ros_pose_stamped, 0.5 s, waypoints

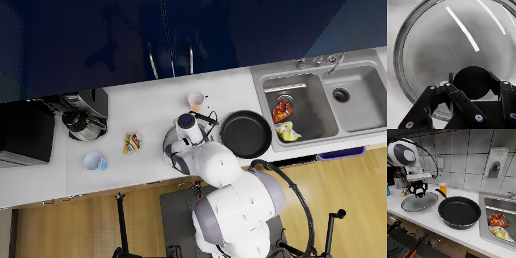R 414 88 87, -2 0 -100, -88 47 1, 59. Camera 133 115 1221, 30 -6 -95, -18 -98 0
pose: {position: {x: 0.4137, y: 0.0883, z: 0.0866}, orientation: {x: 0.513, y: -0.858, z: -0.003, w: 0.008}}
gripper: {position: 0.0589}

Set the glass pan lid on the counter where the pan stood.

pose: {position: {x: 0.4138, y: 0.0856, z: 0.0621}, orientation: {x: 0.509, y: -0.861, z: -0.002, w: 0.001}}
gripper: {position: 0.0184}
